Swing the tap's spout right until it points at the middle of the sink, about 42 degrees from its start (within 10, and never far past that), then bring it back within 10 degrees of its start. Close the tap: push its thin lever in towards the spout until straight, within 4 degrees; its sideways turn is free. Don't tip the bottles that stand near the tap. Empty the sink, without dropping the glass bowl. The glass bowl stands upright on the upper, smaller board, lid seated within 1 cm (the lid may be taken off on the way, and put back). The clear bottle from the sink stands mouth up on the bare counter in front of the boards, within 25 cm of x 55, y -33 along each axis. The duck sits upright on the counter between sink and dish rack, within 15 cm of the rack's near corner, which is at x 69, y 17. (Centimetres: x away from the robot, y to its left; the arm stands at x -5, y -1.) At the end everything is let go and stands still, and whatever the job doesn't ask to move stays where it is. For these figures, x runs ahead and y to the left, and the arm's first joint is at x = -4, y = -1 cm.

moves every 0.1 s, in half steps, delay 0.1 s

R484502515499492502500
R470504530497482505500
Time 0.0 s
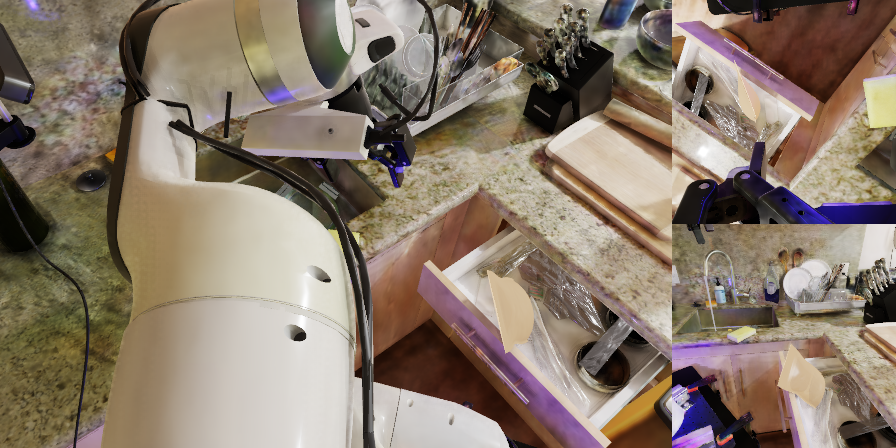C552 R507623359531595499412530538088e488579242

R449508551498472510500
R431508567497464512500
R435504562497466512500
R431502567494464513500
R427502570493462514500
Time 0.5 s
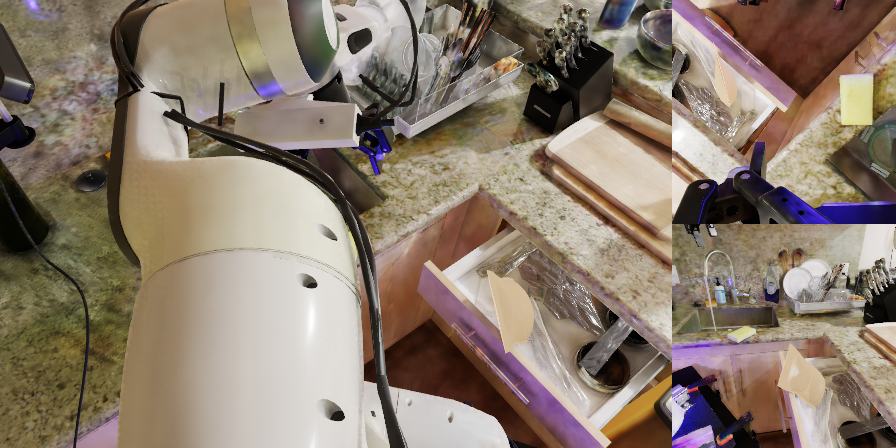C552 R499625366528596502407527523088e491576246

R434500564494466513500
R431500567494464513500
R426502571495462515500
R433500563496466514500
R429500566495464515500
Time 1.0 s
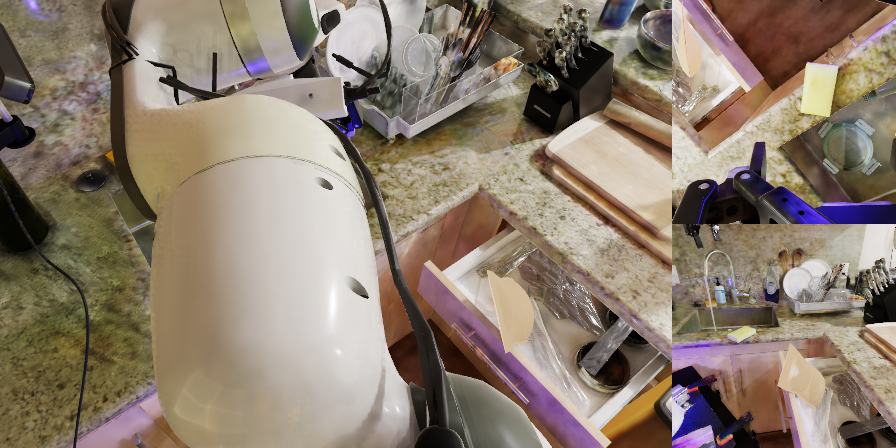C552 R489627377522597505402522502088e495571255

R427500570493462514500
R433498563496466514500
R429500566496464514500
R425500571495462515500
R433500563494466513500
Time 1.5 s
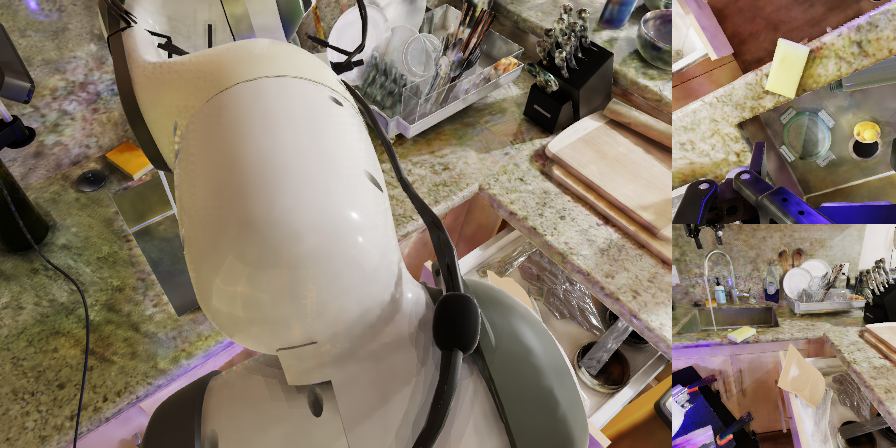C552 R478628387515599507403516482088e497568266

R428500568493464514500
R424500572495462515500
R432498565496466514500
R433498563496468514500
R438498557496470514500
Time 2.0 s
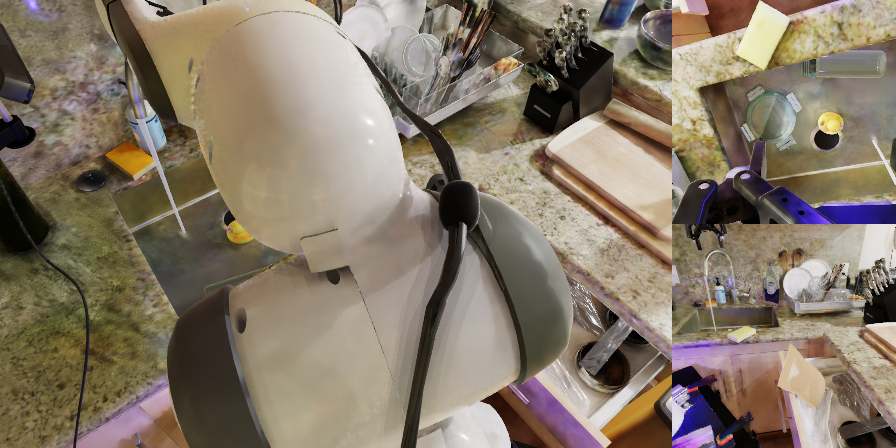C552 R467630398508600506408509462088e499566278

R442496552497472512500
R449496547497476512500
R459494536498482510500
R463492531498484508500
R467490527498486508500
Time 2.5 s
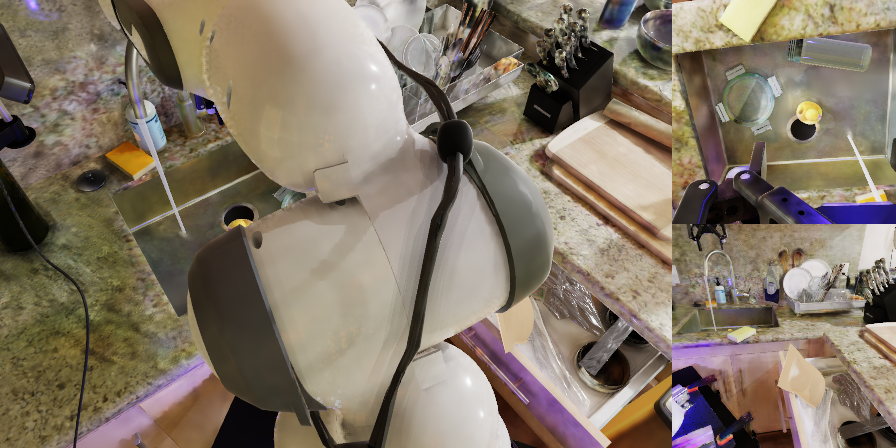C552 R460631405503600505414504450088e500565288

R468490525498486508500
R472490522499486506500
R472492522499488506500
R475492521499488506500
R475492519499490506500
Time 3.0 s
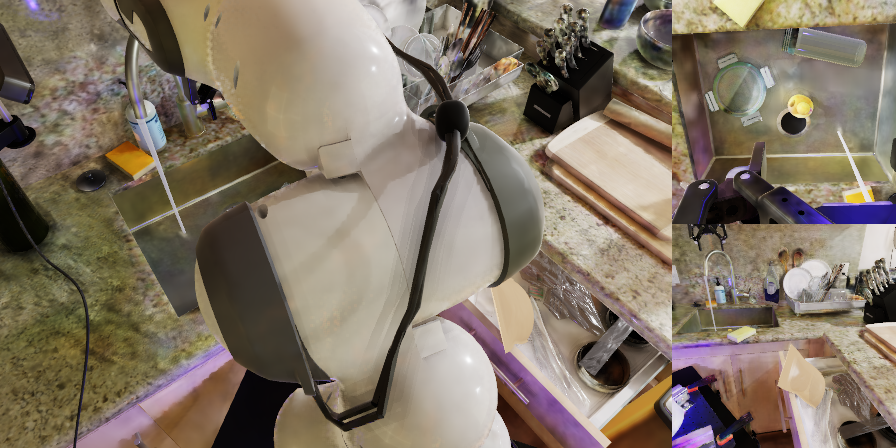C552 R457631408500600504417502444088e500566293

R482492516499492506500
R485492513500494504500
R488490507500494504500
R488490506500496504500
R488490506
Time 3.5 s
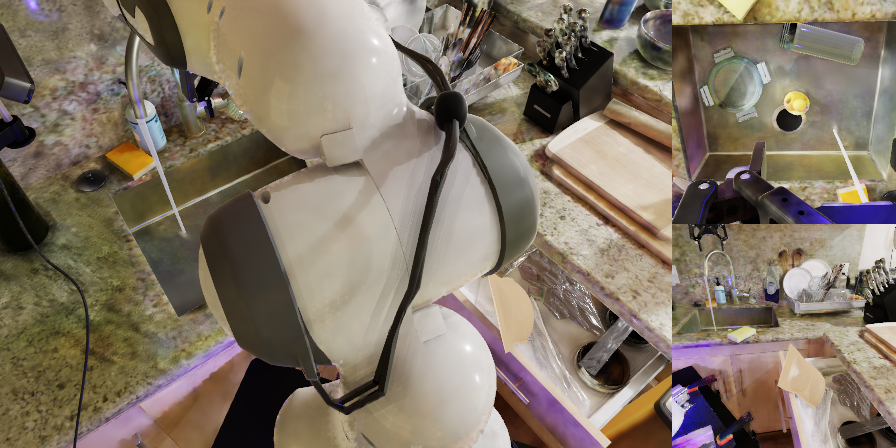C552 R455632410499600503418501442088e500566295

R488490506
R489492504
R492494503
R497498501
hold
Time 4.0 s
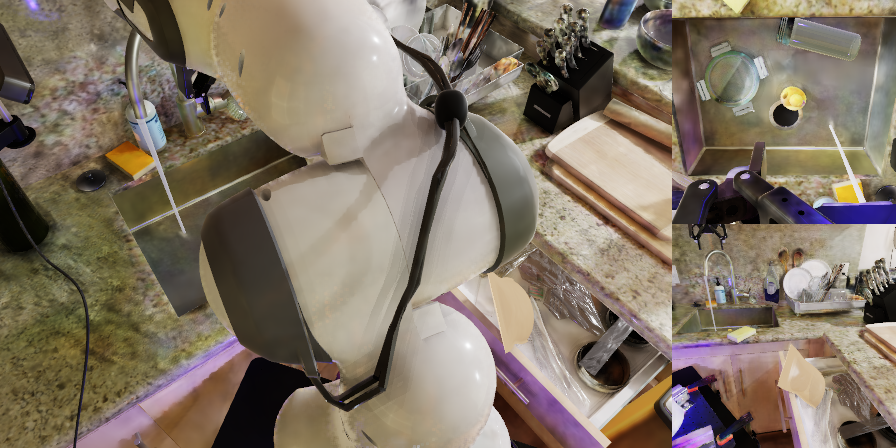C552 R454630411497600504419500441088e500566295

hold
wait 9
R488508507505494504500
R474516517510488511500
R456532532518482522494
R442548543524476529494
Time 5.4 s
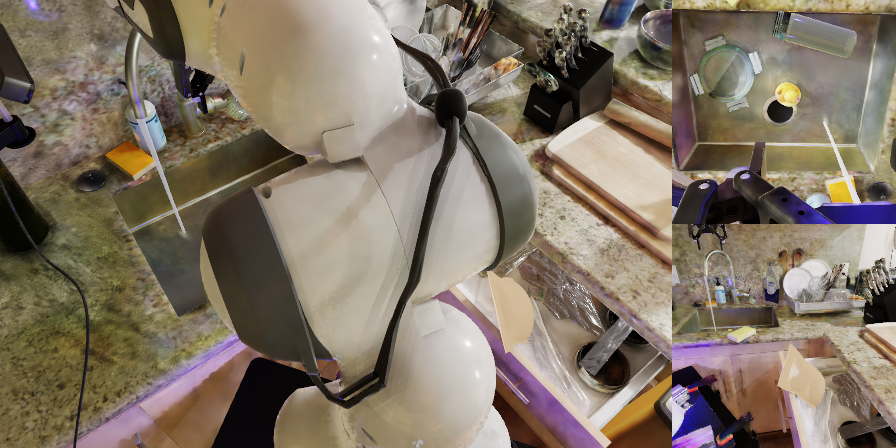C552 R452631412493600505421498438088e500566296

R438560546528474531491
R438564546529472532500
R437564545529472532493
R436562547531472532500
R436560547531472532494
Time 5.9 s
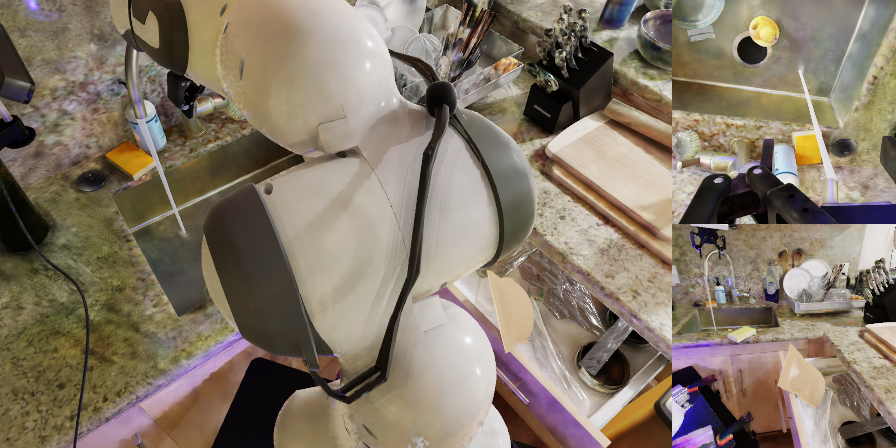C552 R439639420470594517435493425076e500566297

R438560548531472532500
R437560550531472532492
R439562551531472532500
R436562552530472530493
R435562553530472530500
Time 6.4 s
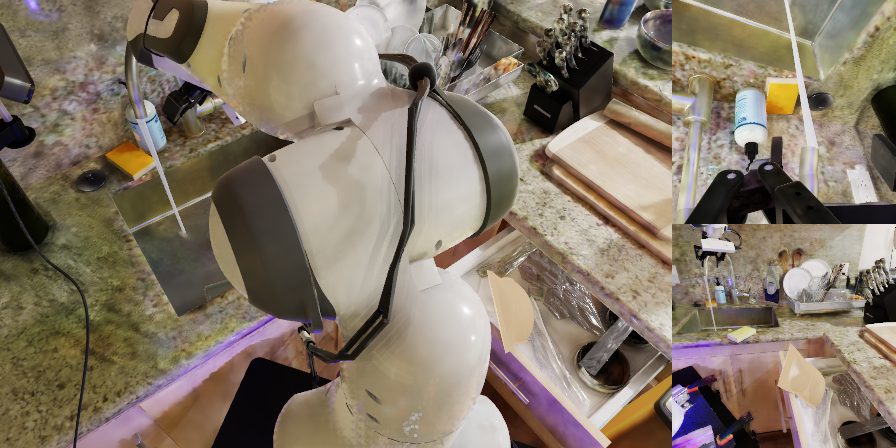C552 R426648428445580524452493412066e500568305

R452546541524482520500
R442536543517488515500
R431528547515492509500
R435518540514494509500
R425518542511496505500
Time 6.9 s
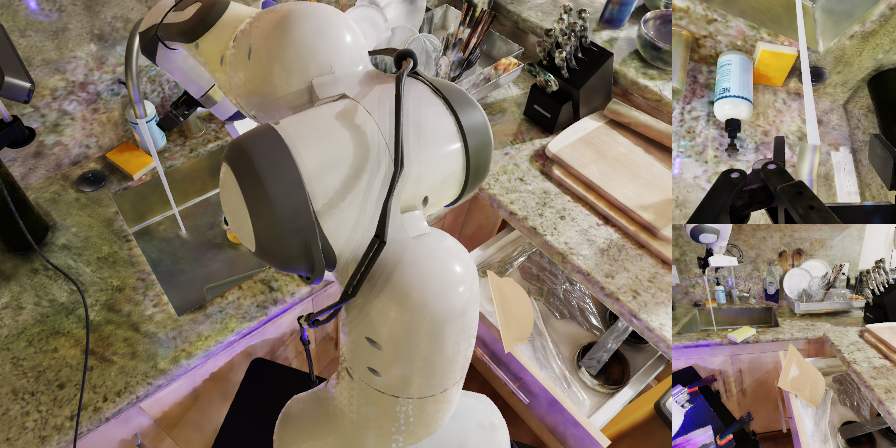C552 R416656434433570524464497407063e499572316

R420520544507500503500
R438516537
R446516534
R457516530
R462512529503504495500
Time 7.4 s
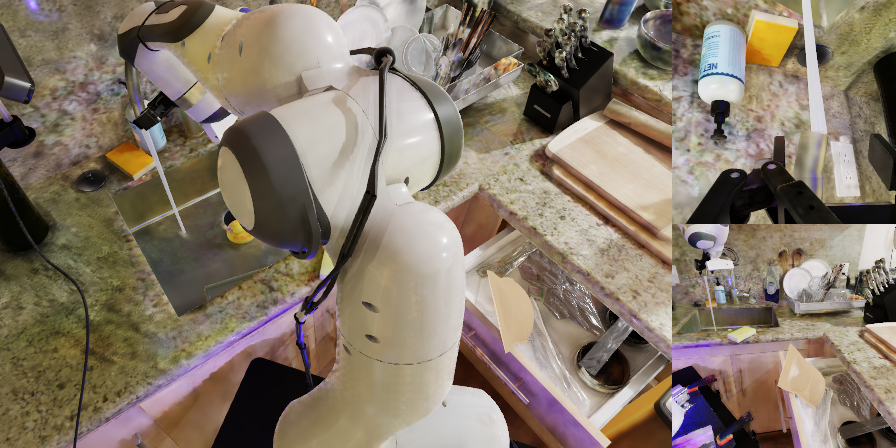C552 R404658439429566525466499406063e497576324

R462508529503504495500
R474508523502504496460
R484508519502504496460
R495510515502506496460
R500508513501506494466
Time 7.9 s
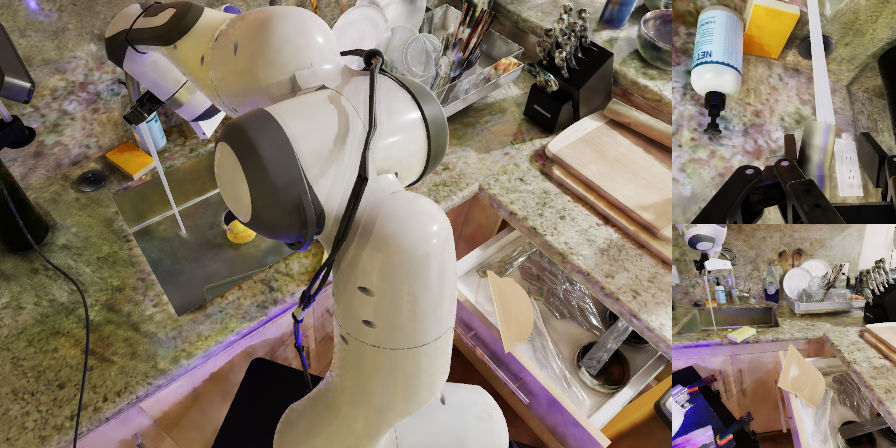C552 R399658441429566525467499406044e495579328

R499510506501504494476
R496510498501502494485
R496510498502502496485
R496510498502500496485
R498510499
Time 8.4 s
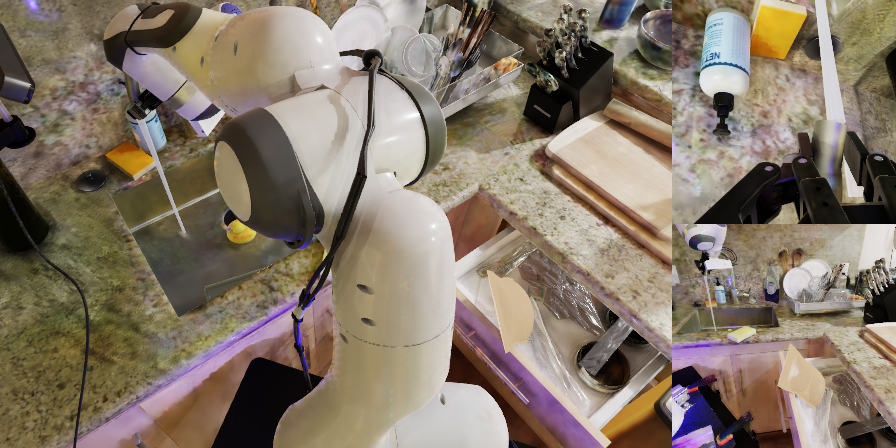C552 R399658443430567526464499407030e495579329

R499510497
R501510498
R501510498
R515510496502488496490
R529510494502480496490
R552510493504466497490
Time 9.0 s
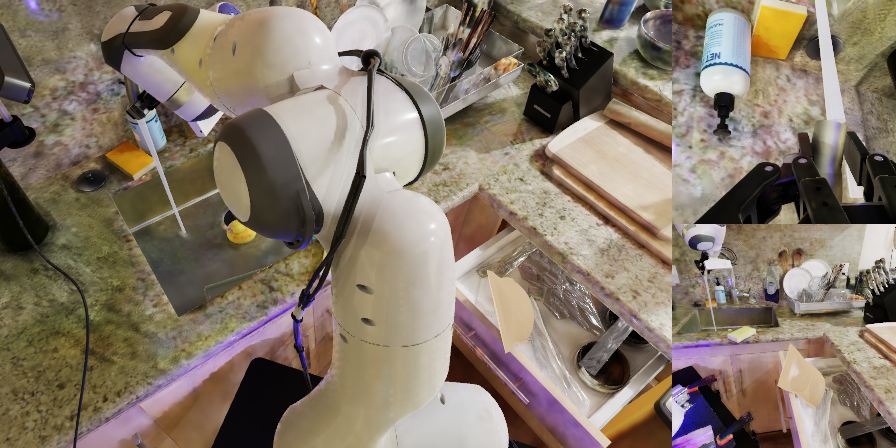C552 R399658443431567526464499407030e495580329

R574510493503454499490
R590510496503446499490
R598510500503444499490
R596510508504444500490
R593510513504444502490
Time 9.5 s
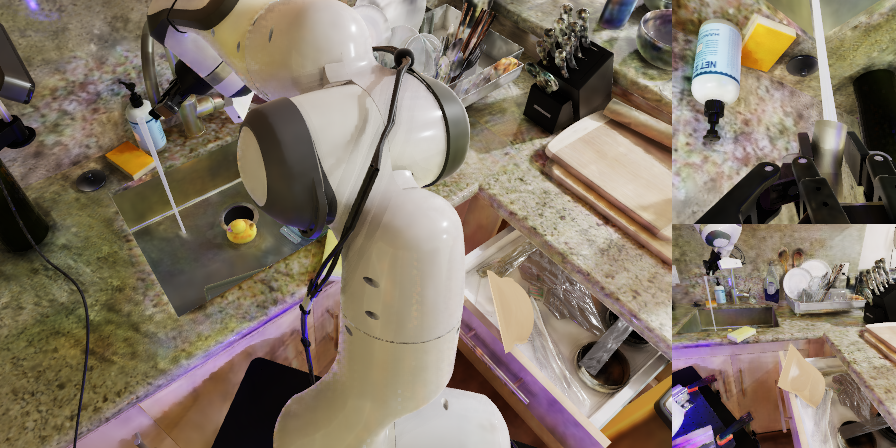C552 R410658442427568508487499401030e500581332

R591510519503444504490
R586510523503446504490
R566510520503458504490
R557510520503462504490
R551510519503468504490
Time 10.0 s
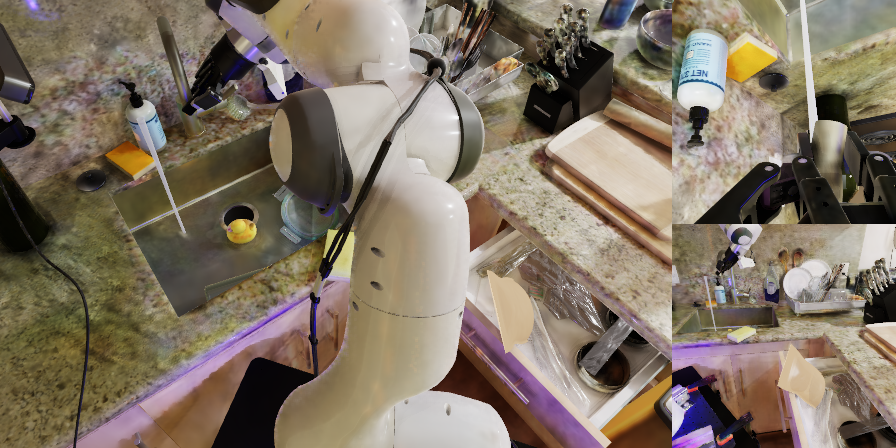C552 R424658445428569488515499401030e506588341

R546510520503468504490
R542510520502472505490
R534510516502476505490
R533510515502478505490
R533510515504480506490
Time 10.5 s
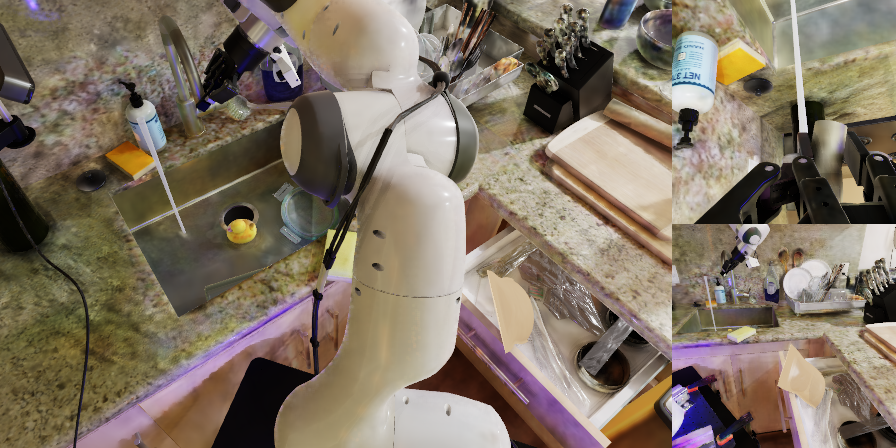C552 R429658448431569478528498404030e508595347

R533510515505480504490
R532510517505480504490
R530510516505482504490
R525510512505484504490
R520510509505488504490
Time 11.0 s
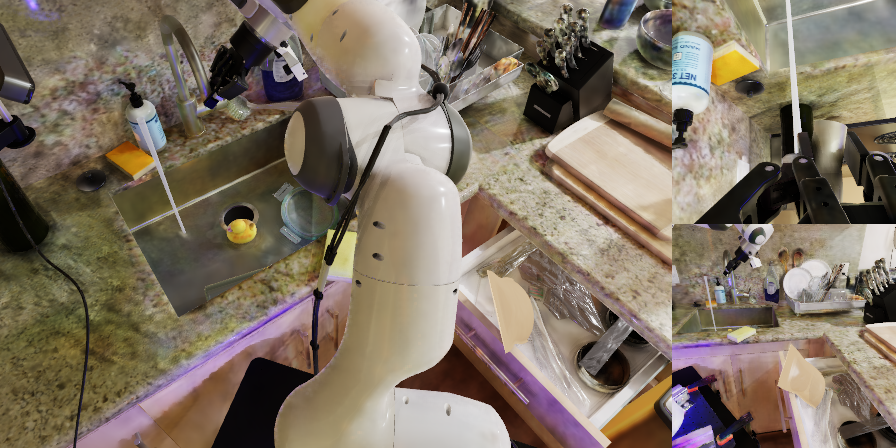C552 R432658449432568473535498406030e508600351

R518510509505490504490
R514510507505492504490
R514510507505492504490
R514510507505494504490
R514510507505494504490
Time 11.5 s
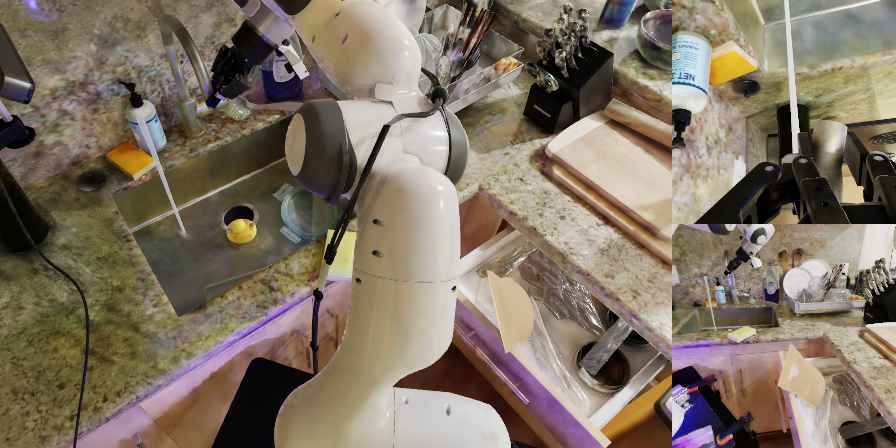C552 R433658450433568472537498407029e508602352

R514510507505494504490
R503510499505502504490
R490510493505510504490
R468510483505524504490
R449510472505536504490
R433510468505546504490
R424510469507552503490
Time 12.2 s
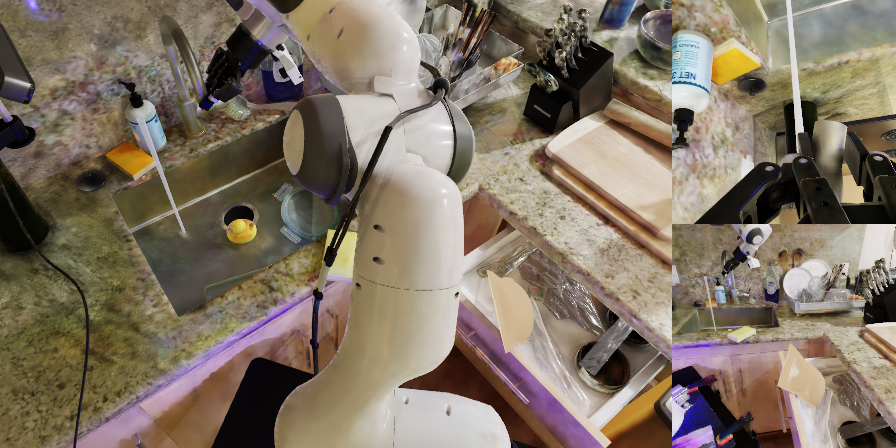C552 R429658448430568477529497404029e507596348

R423510475508556502490
R425508480511556501490
R429508486511556501490
R433508493510554498490
R439508498510552498490
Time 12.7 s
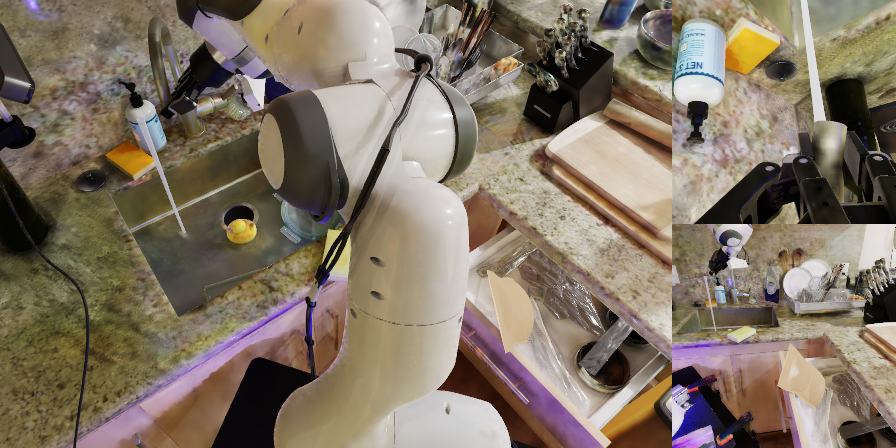C552 R412658443426567499498496400029e503584336

R442508501510550498490
R454508503510544498490
R468508503507538499490
R491508500505524498490
R511508496505512498490
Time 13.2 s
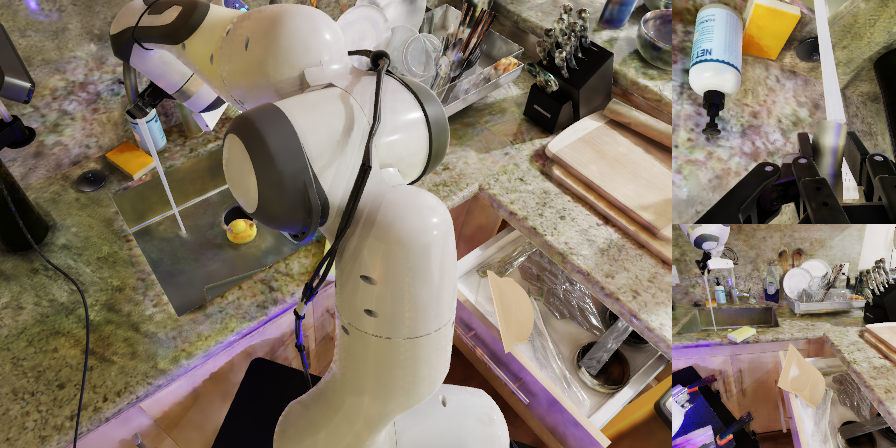C552 R398658443429567521470498405030e496581331

R522510495503506499490
R525510494
R525510494503504499532
R525510494503504499532
R525510494503504499531
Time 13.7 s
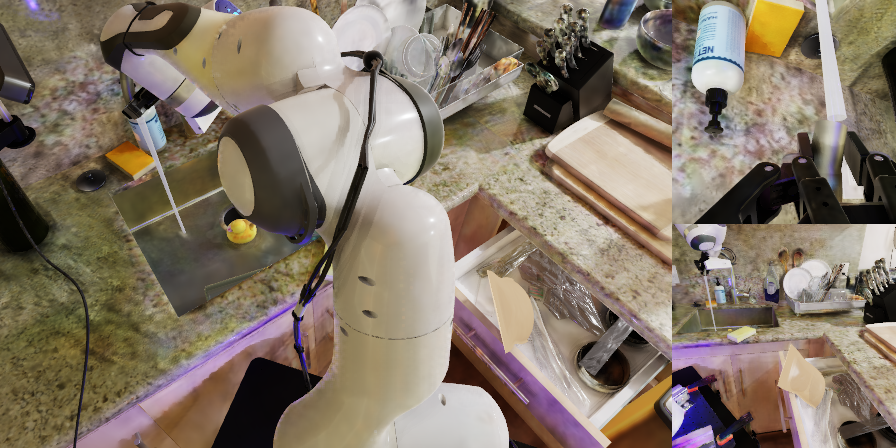C552 R397659443430567524467499406034e495581331

R520502494500502500522
R516490494501502503513
R512484497
R511484496
R507488494
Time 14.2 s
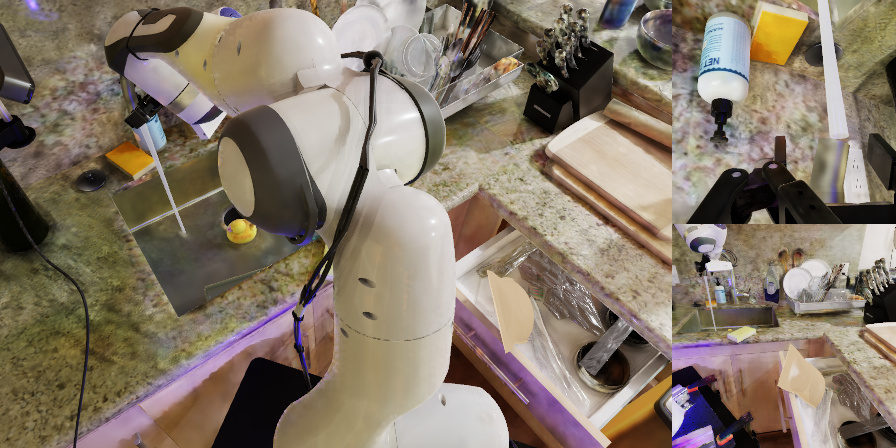C552 R399660443431567525466500406062e495580330

R503494495
R500500496
R496502498
R496504500
R496502500
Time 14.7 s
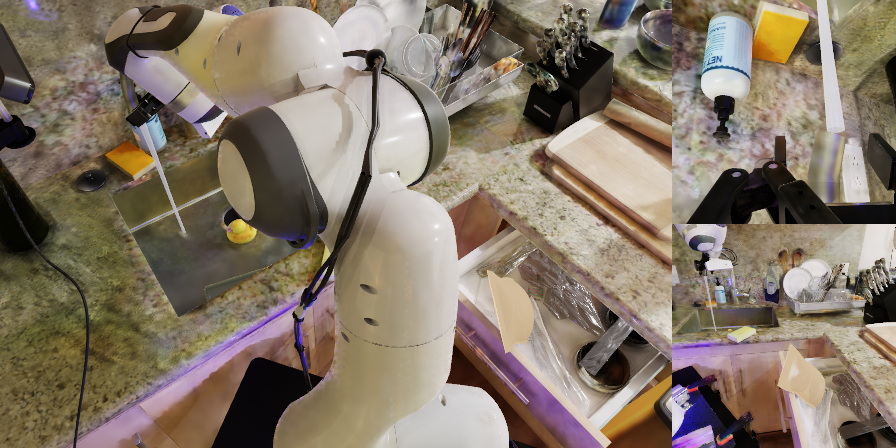C552 R400659442431567526465501406062e496579328

R523504493
R550506484
R578510479
R595508476
R601506473
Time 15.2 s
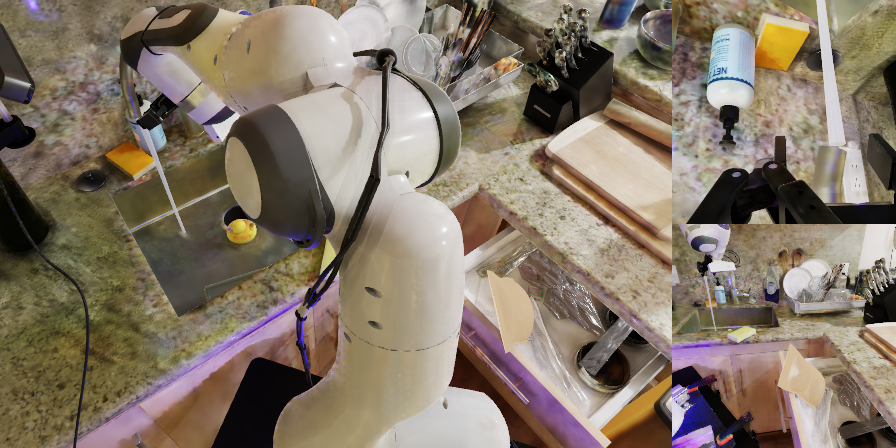C552 R407661442430567526466500406062e498578327

R574502475
R563506497499506497500
R558514518499514497500
R559520534499518497500
R556526560501526498492
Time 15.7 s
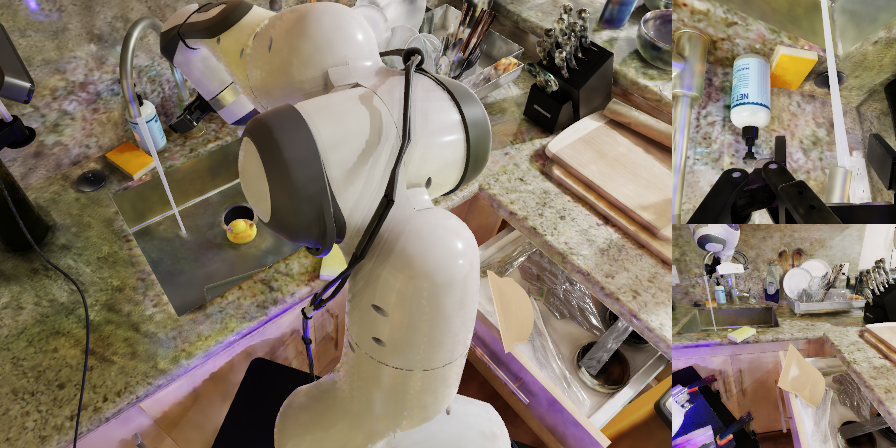C552 R421663441431567527463499407062e502575323

R549530579501532498492
R537534590500536500494
R528538600497540501500
R524540609497540501500
R520540611499540502500
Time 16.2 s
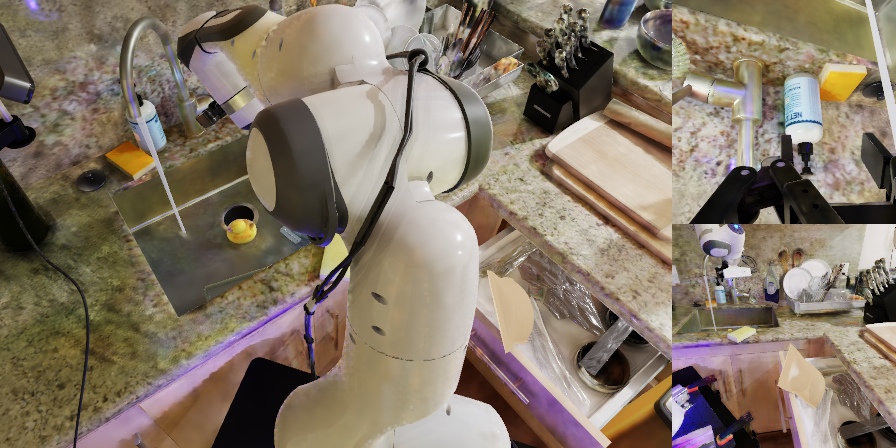C552 R432668452439568540446500416054e503577327

R519540615500540500491
R520540618500540500491
R518540617501540498494
R518542617501538498496
R517542619501538498500
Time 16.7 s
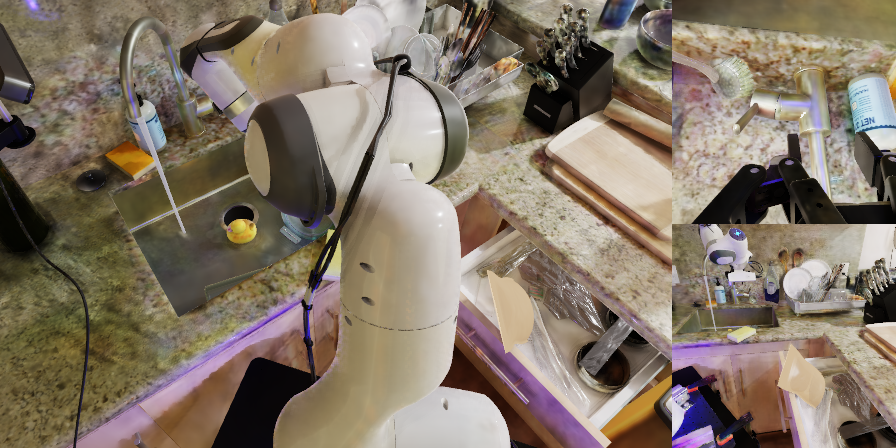C552 R439674467450569552428499431044e500584336

R514542615503536499500
R503548614503532499500
R492556611504528500500
R475562605505520498500
R463568602505512498500
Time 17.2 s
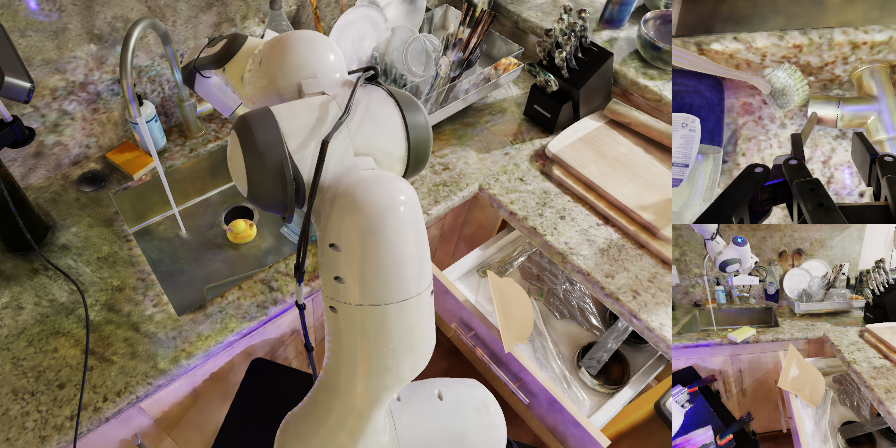C552 R444681482460570559416498446040e494594344

R454568593505508498500
R448566586505504498500
R443546555505502498500
R440526525
R444506502
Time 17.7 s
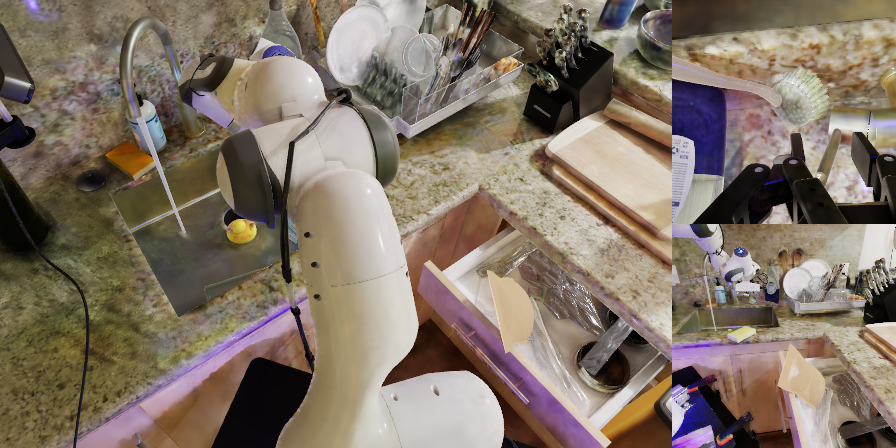C552 R439691492463570561414498449040e487607352

R453492491
R463490489504502495500
R476492491504502495500
R481494489
R483494485
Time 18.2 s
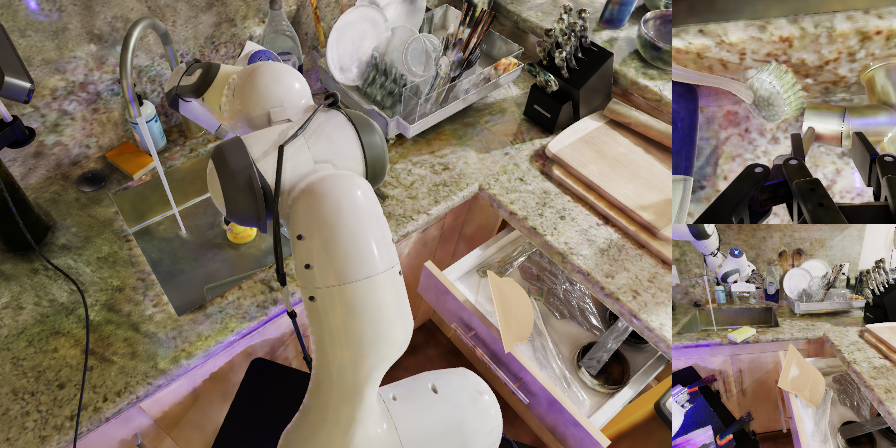C552 R432691491462569562414498449040e485608352

R483496481
R482496478
R481496475
R482496478
R486496482
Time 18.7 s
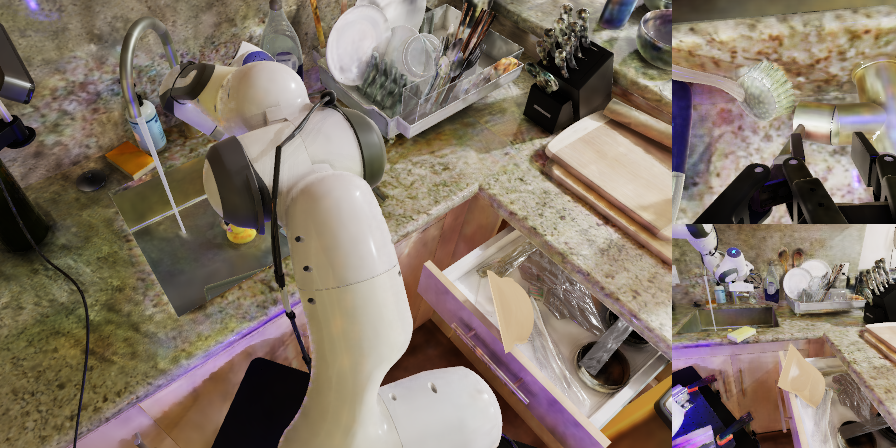C552 R430690489462569562414499449040e484607351

R489498486
R492498489
R493500492
R493500492
R493500492
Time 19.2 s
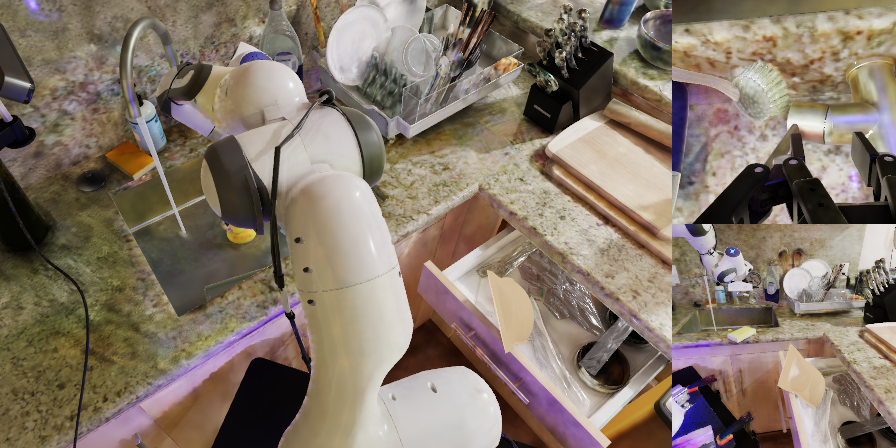C552 R429690488462569562414499449040e483606350

R493500492
R495500496
hold
hold
hold
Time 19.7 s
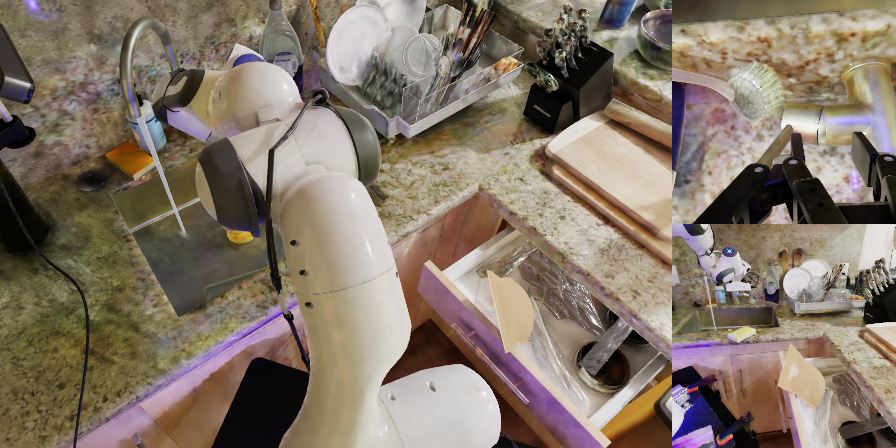C552 R428690487464569563414501449040e482606349

hold
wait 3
R516492499
R535482497
R549454470
R555430444
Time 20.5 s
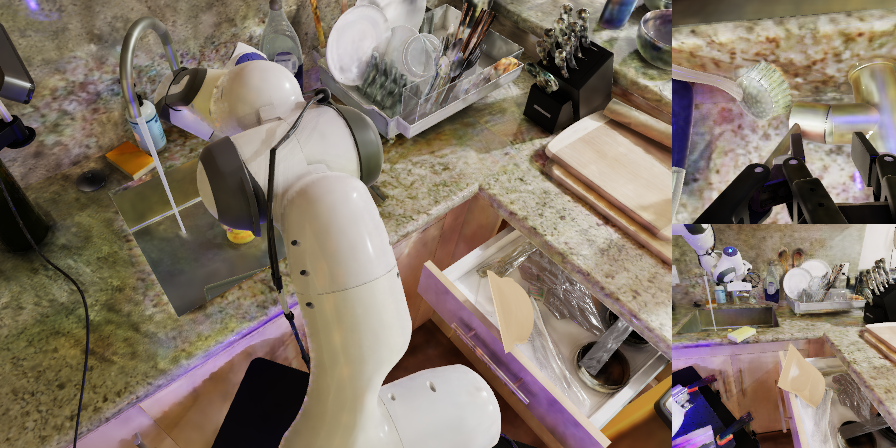C552 R431689487464569563413501450040e483604348

R545436415494492495500
R535450393486486487500
R522472398484484486500
R512506400478480481505
R505532405472478476505
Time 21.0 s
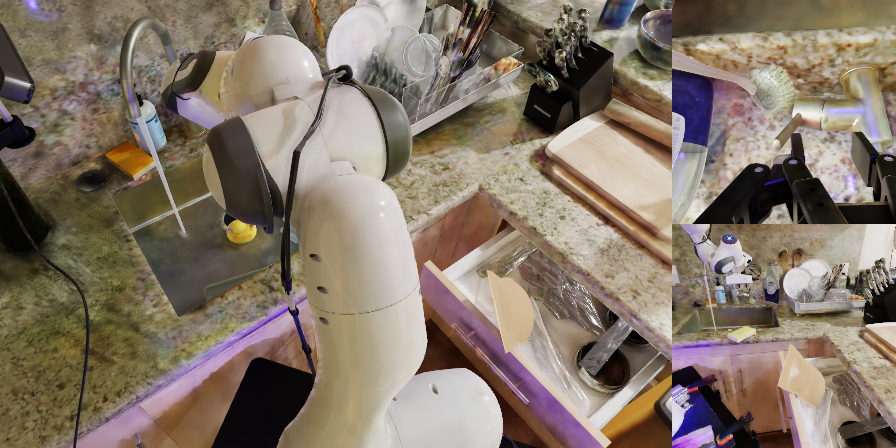C552 R438680476465573559415502447041e488591340

R499552409467476471508
R495556412468474469500
R492556414468474469507
R491552416468474469500
R492550419468474469506
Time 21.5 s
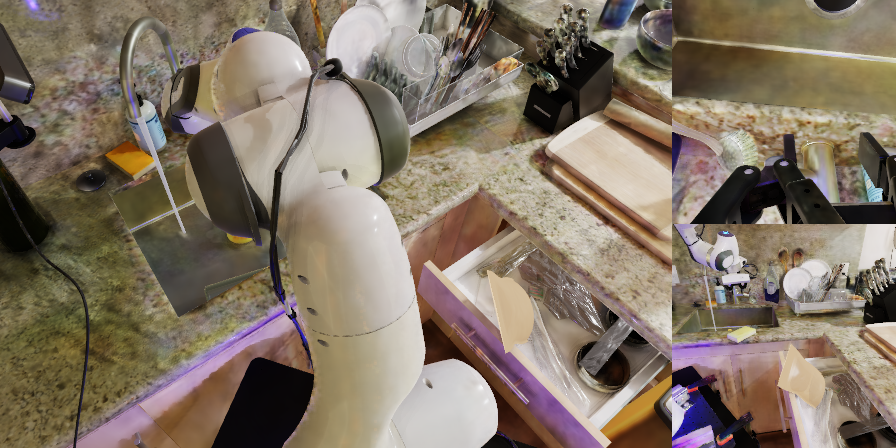C552 R438689460473588538426506433051e486586334

R491548421468472469500
R489548424470472470508
R488548428470472470500
R487556439473476472507
R484564450476478475500
